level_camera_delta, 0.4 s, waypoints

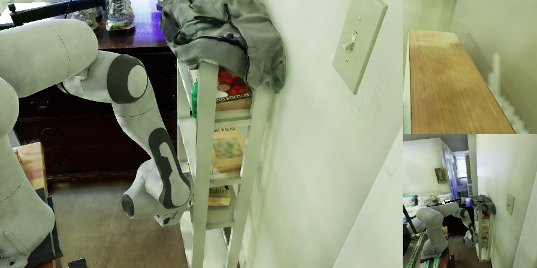R -25 978 779, 67 52 53, -40 86 -33, 50. Camera 622, 0 66 75, 100 0 0

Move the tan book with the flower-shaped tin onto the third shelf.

R498500498500501499498
